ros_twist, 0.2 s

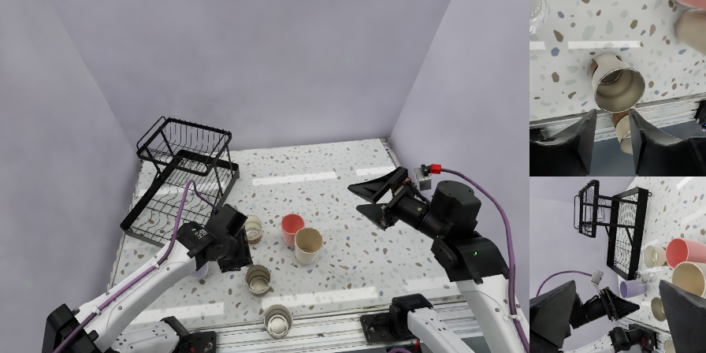R 235 -190 337, 84 46 -28, -8 -41 -91, 88. L 171 110 153, 29 -27 -92, 7 -95 30, 34. Camera -108 56 873, 63 -3 -78, -9 -100 -3

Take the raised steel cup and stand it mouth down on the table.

right_twist: {linear: {x: 0.000, y: 0.000, z: 0.002}, angular: {x: 0.00, y: 0.00, z: 0.00}}
right_gripper: {position: 0.088}
left_twist: {linear: {x: -0.011, y: 0.033, z: -0.006}, angular: {x: 0.54, y: -0.10, z: -0.04}}
left_gripper: {position: 0.034}
